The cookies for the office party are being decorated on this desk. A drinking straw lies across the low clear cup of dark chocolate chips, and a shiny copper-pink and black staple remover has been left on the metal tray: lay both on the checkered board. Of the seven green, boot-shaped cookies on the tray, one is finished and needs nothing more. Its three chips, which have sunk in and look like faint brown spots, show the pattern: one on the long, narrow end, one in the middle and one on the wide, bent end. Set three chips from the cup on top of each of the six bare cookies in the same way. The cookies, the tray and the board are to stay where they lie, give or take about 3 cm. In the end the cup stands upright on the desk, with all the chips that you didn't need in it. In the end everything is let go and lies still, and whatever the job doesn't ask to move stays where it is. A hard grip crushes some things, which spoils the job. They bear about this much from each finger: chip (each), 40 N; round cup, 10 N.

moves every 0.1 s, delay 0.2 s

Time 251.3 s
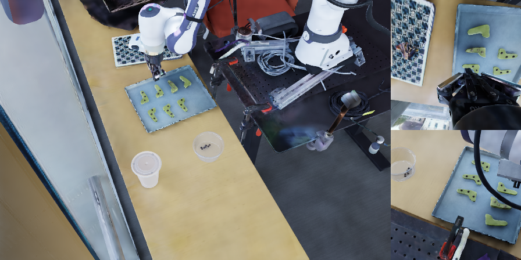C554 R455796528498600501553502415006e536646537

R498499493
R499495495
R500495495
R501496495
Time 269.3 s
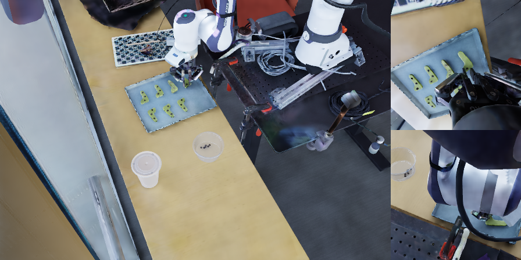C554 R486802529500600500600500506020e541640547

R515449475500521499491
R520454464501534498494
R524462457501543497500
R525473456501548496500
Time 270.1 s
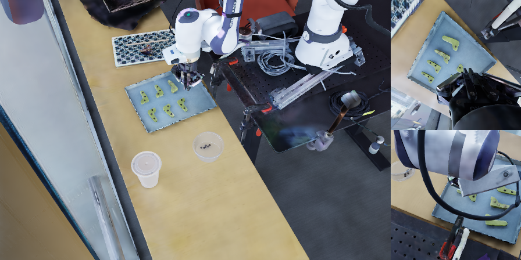C554 R488788508498600498585500447011e547629532

R517491471501552498500
R517491472501552498500
R516491472501552498500
R516492472501552498500
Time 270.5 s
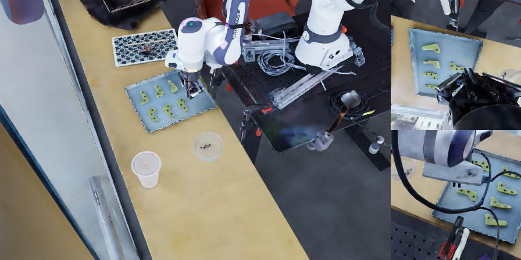C554 R491788497499600499549500413011e549628521

R515492471501552498500
R515492470501552498500
R514493469500551498500
R514493467500551497500
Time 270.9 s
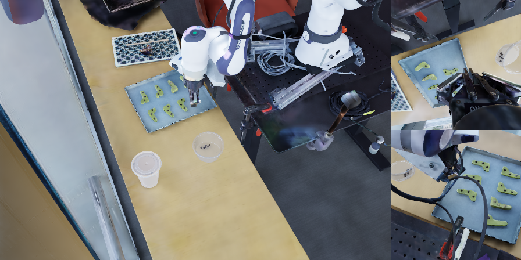C554 R494787487498600499500499400011e553628511

R514494466500552497500
R515496463500552496500
R515497461500552496500
R517499454500552496500
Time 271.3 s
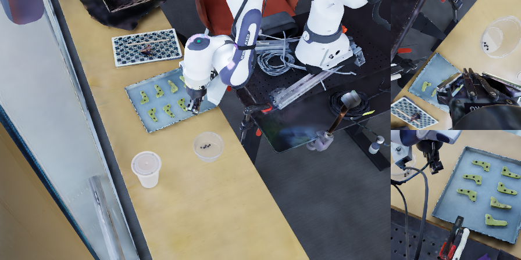C554 R496786476497600499452498412011e558628502

R517501449500551496500
R517506450500538496500
R516510453501524496500
R512514468501513496500
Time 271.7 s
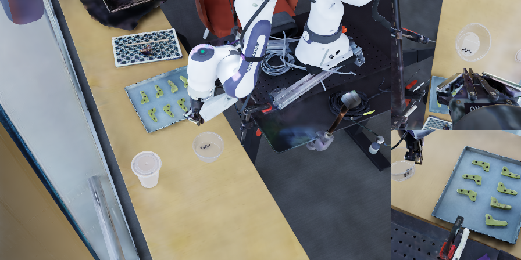C554 R500784461497600499418497443011e563629493

R508517480501508496500
R505516493501506496500
R504514499501505496500
R504511501501505496500
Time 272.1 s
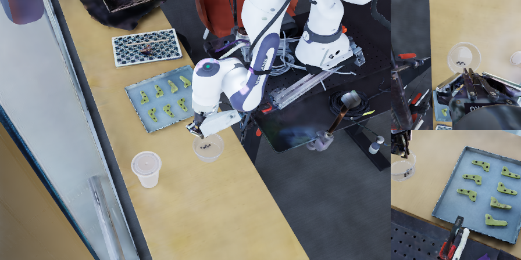C554 R502787452497600500414497449011e565632487

R505508500500504496500
R505506500500504496500
R506504500500504496500
R506504500500504496500
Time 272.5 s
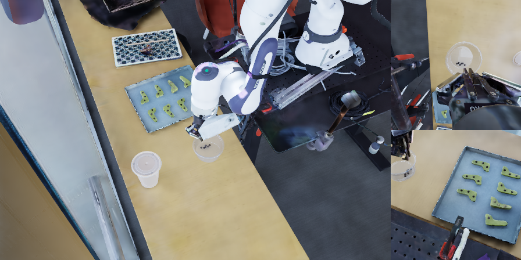C554 R502789452497600500414497450011e564634486

R507503500500504496500
R507503501500504496500
R506503500500503497500
R504502500500502498500
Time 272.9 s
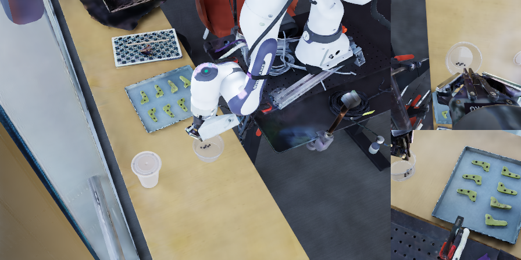C554 R502790452498600500413498451011e564635486

R503501499
R502500499
hold
hold
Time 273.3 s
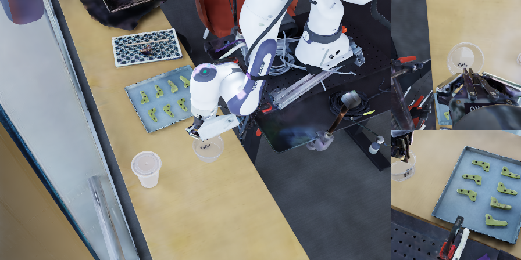C554 R503790452500600501412500453011e564635486

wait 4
R503507495500500503500
R507514489500500507500
R506521489500500507500
R505526493500500506500
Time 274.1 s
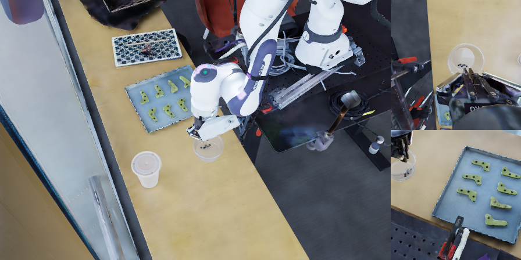C554 R504791451499600500412499453011e564636485

R501528498500500505500
R496527502500500504500
R492521502500500504500
R492515500499499503500
